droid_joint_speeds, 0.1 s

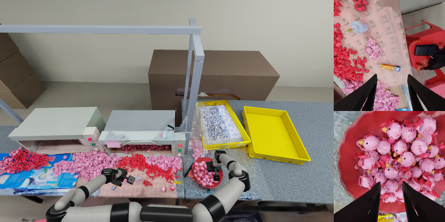R joints -72 46 -95 -66 -72 -50 -8, 394 -323 87, 0 0 -100, -5 100 0, 35. L joints -80 91 -101 -119 -10 6 -53, 262 325 165, 0 0 -100, -97 25 0, 49. Camera -105 -12 1255, 69 4 -72, 4 -100 -1

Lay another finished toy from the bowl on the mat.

[0.21, -0.12, 0.06, 0.17, -0.12, 0.12, 0.03, 0.61, 0.00, 0.00, 0.00, 0.00, 0.00, 0.00, 0.00, 0.44]
